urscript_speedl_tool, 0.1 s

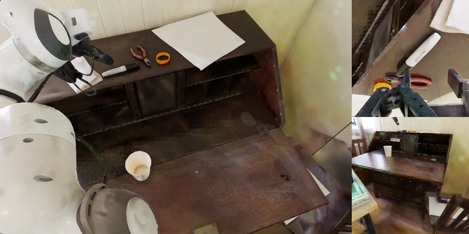R -238 511 573, 30 85 44, -84 1 54, 56. Camera 837, 0 83 56, 100 0 0

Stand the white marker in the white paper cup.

speedl(in_tool([0.000, 0.000, 0.000, 0.01, -0.04, 0.02]), a=5)
rq_move(93)
